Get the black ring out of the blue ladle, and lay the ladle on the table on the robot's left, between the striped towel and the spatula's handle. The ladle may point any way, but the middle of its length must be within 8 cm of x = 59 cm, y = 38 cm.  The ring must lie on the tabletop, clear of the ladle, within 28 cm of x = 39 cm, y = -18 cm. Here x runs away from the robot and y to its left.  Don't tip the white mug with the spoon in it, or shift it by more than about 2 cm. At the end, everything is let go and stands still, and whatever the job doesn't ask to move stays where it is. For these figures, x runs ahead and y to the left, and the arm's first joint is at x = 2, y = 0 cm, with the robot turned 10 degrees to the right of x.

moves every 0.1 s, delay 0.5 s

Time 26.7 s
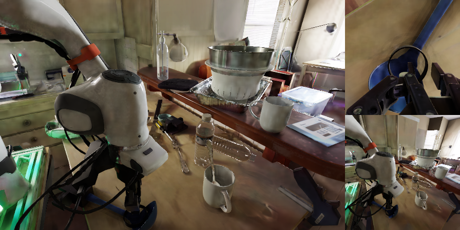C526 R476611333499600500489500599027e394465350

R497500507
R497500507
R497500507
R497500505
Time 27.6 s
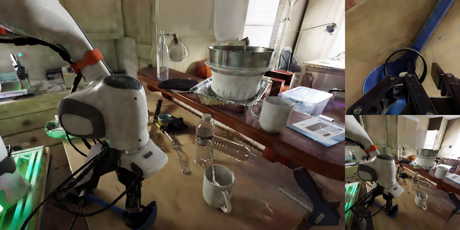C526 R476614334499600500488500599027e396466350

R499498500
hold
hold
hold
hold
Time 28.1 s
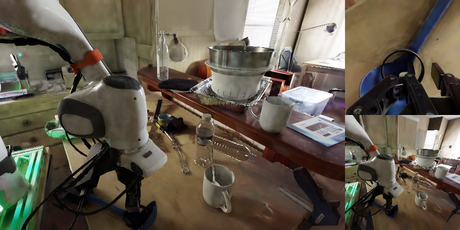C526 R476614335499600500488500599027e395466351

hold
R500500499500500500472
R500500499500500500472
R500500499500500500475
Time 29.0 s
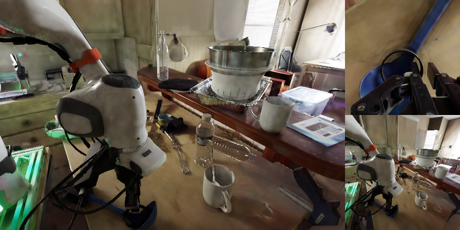C526 R476613335500600500488500599007e395466350

hold
hold
hold
hold
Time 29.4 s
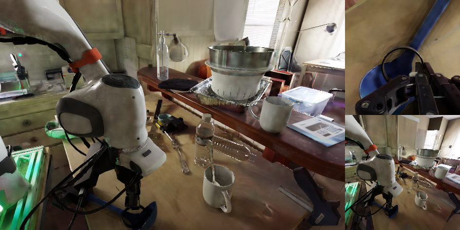C526 R476613335500600500488500599004e393465350

R500486500
R500472500
R499462509500502500496
R497457518500504501496
R495469531499508501496
R493484542499510501496
R491500548499511502496
R489511548498512503496
R492510533498508502496
R496517524498506501496
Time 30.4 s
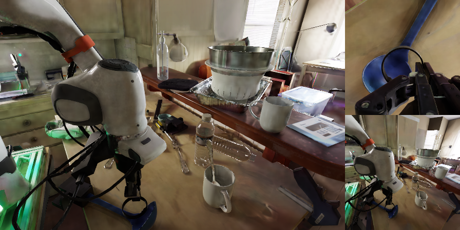C526 R477603338501600501493499600004e387463350

R499521516498505500496
R500525514498504500496
R501522512498503501496
R502522509
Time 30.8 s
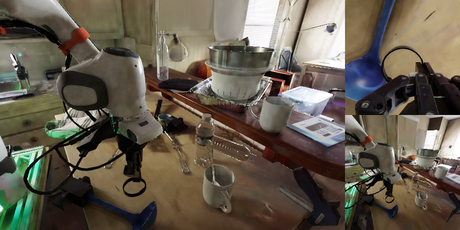C526 R474603352500600502504498600004e384462351

R503521507
R504520505
R504519506
R504518506
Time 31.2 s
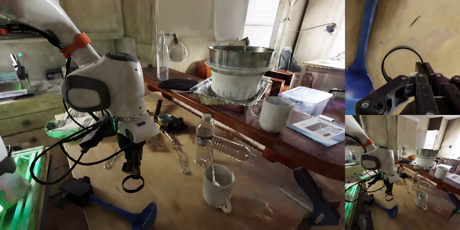C526 R473607356500600501508499600004e386463352

R504517506
R504516506
R504515506
R504512506
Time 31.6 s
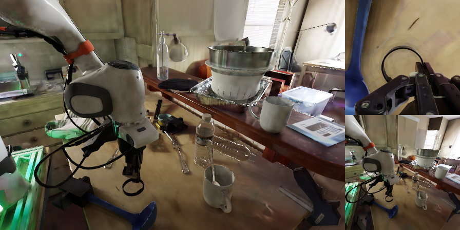C526 R473612356500600501509499600004e390464354

R504509506
R504507506
R505506506
R505506505
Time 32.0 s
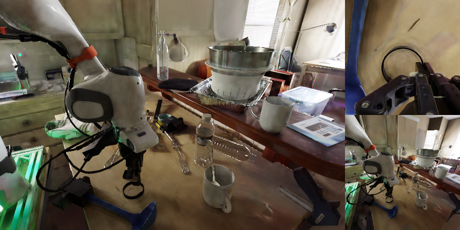C526 R472615356500600501510500599004e392465354

R505506505
R504505505
R504504503
R503503501
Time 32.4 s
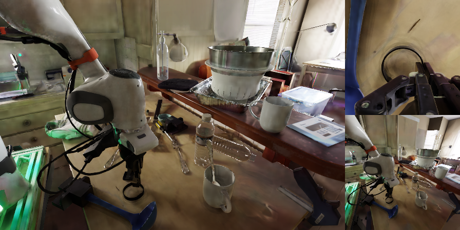C526 R472616356500600500510500599004e394465355

R502501500
hold
hold
hold
hold
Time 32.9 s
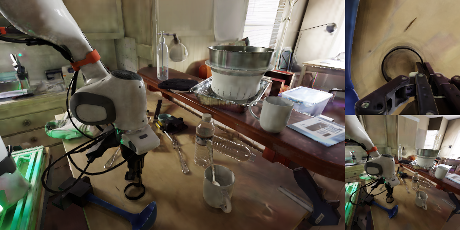C526 R473617358500600500509500600004e395466355

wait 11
R499499499500500500516
R499499499500500500516
R498500499500500500515
R498500499500500500507
hold
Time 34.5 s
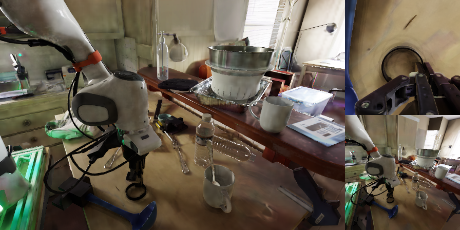C526 R474617358500600500509500600004e396466356

hold
hold
hold
hold
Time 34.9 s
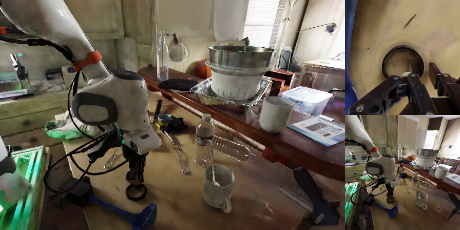C526 R474617358500600500509500600020e396466356

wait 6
R500487500
R500474500
R492463497500501502500
R482456493500503504500
R470463488500506506512
R461472484500509508512
R455482481500510509518
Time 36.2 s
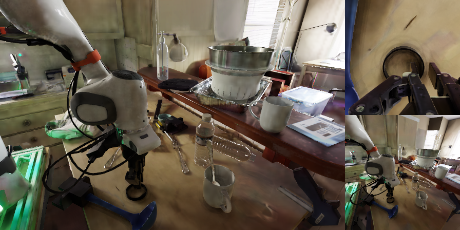C526 R474615358501600501510499600020e393465355

R453489480500511510510
R453491480500512510516
R454491480500512510508
R467492485499509507507
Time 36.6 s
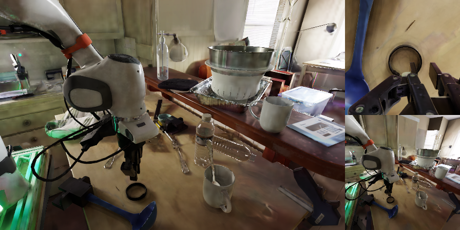C526 R469605355497600503512498599030e383462352

R470492486499508507508
R472492487499508506508
R473493487498508507507
R479494488498506505500
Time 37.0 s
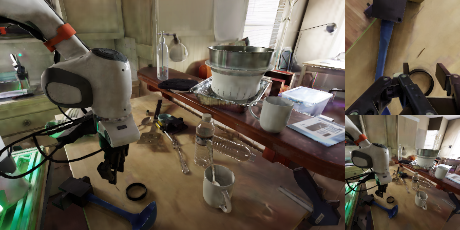C526 R456603350487599506522497598048e374461349

R482494489498506505507
R484494490498505504507
R485494490497505504506
R486495490497505504500
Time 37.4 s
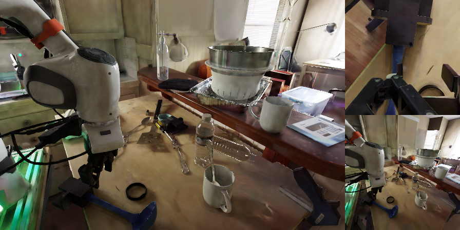C526 R448602347482598509528496596056e368461347

R487495490497505504500
R487495490497505504500
R488495490497505504500
R489495490497504503500
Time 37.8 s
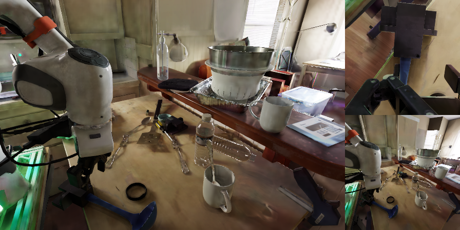C526 R444601346480597510531496595063e365461346

R492495492497504503500
R494496493497503502500
R496496493497503502500
R497496494497503502500
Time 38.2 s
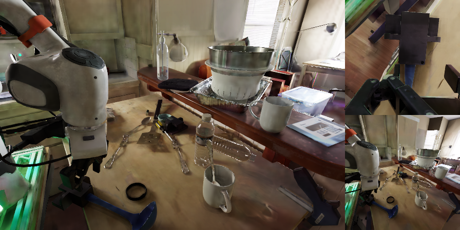C526 R440600344478597511534497594063e362461346

R497496493497503502500
R497496493497502502500
R498497494497502502500
R500497496
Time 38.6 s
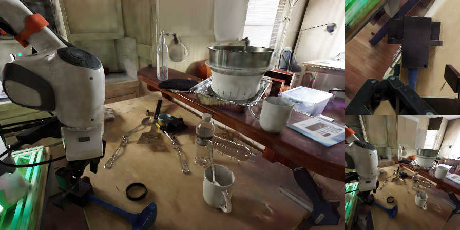C526 R439600344477597512534497594063e361461346

R501498498
R502499499
R502499500
R502500500
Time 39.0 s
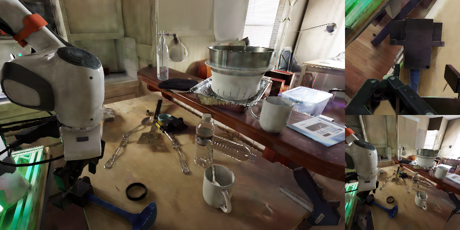C526 R438600343476597510536499593063e361461346

hold
hold
hold
hold
